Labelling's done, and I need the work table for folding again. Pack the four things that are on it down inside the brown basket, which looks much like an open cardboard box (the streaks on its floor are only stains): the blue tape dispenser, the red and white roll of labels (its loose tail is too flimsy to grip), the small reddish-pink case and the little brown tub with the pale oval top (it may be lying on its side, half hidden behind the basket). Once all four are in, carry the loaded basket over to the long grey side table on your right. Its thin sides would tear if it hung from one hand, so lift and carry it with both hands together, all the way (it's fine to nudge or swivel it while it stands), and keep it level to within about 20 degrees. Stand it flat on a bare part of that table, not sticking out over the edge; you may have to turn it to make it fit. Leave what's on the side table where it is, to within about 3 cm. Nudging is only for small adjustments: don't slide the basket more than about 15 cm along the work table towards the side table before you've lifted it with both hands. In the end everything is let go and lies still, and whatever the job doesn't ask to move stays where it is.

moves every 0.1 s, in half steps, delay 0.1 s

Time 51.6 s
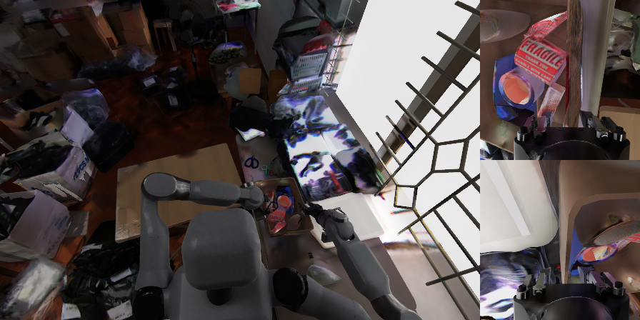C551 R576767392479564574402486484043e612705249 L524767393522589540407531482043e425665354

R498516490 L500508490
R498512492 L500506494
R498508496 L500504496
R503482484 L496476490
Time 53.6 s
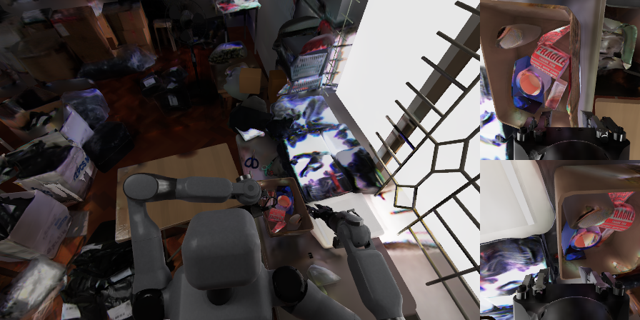C551 R580749379479566572402486484045e604698235 L521746386522589539406531483044e416657348

hold
hold
hold
hold
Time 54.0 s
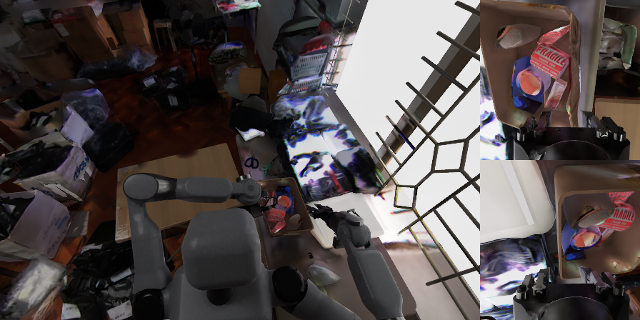C551 R580749379479566573402486484045e604698235 L521746386522589539406531483044e416657348

hold
hold
hold
hold
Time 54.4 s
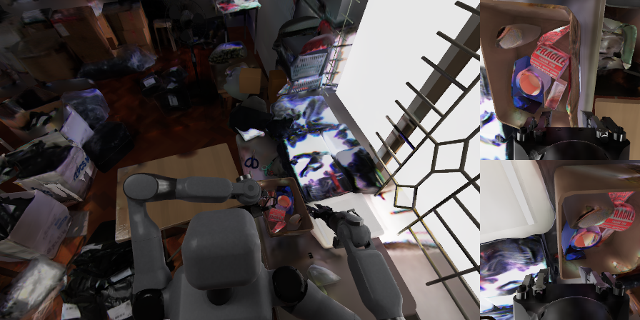C551 R580749379479566573402486484045e604698235 L521746386522589539406531483044e416657348

done
